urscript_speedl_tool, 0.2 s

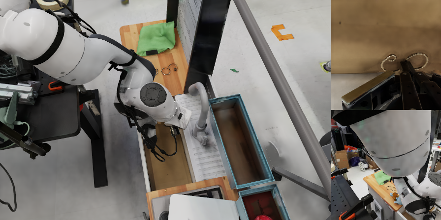R 33 891 390, 20 97 17, -33 -10 94, 4. Camera 959, 0 89 45, 100 0 0

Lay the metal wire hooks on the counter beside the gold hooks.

speedl(in_tool([0.002, 0.017, -0.148, 0.00, 0.00, 0.00]), a=5)
rq_move(254)
